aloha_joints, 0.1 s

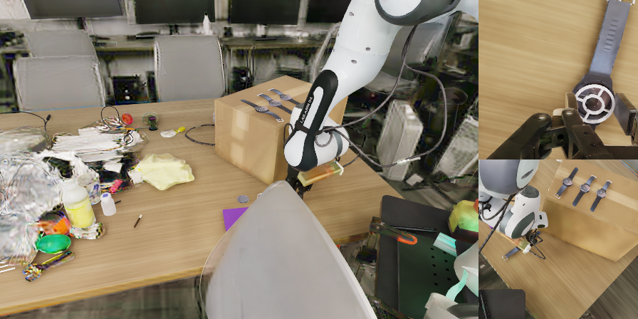R joints -22 47 -4 -124 7 171 6, 453 -230 33, 0 1 -100, 58 81 0, 36. Camera 309 544 700, 35 -76 -55, -90 -43 3
[-0.385, 0.824, -0.065, -2.159, 0.123, 2.985, 0.100, 0.44]

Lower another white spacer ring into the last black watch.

[-0.383, 0.852, -0.064, -2.135, 0.126, 2.992, 0.106, 0.00]
